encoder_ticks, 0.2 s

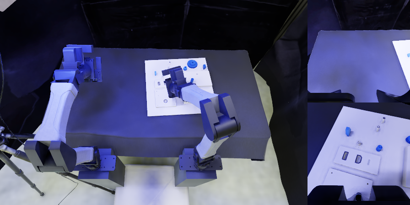R joints 19 95 51 -7 0 0, 361 -127 35, 60 20 -78, 32 -95 0, 9. L joints 0 73 72 -41 0 1, 340 247 227, 74 -1 -67, -2 -100 -2, 73. Camera -162 -27 917, 47 0 -88, -1 -100 0
2267,3126,2633,1963,2050,2047,9,2044,2877,2869,1576,2049,2059,73

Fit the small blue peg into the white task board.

2267,3113,2644,1946,2050,2047,26,2044,2877,2869,1576,2049,2059,73
